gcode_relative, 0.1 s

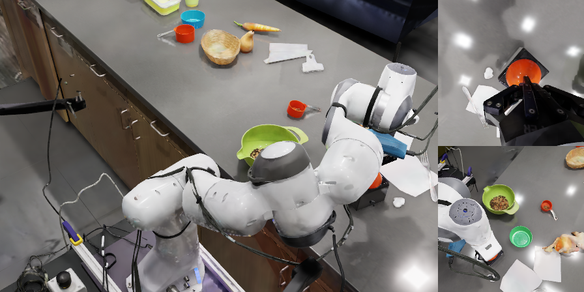R 563 -184 124, -3 0 -100, -40 92 1, 1. Camera -421 -673 1138, 47 56 -68, 77 -64 0

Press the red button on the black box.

G91 G1 X-0.3 Y-0.2 Z5.3 A0.0 B0.0 C0.0 S40.5
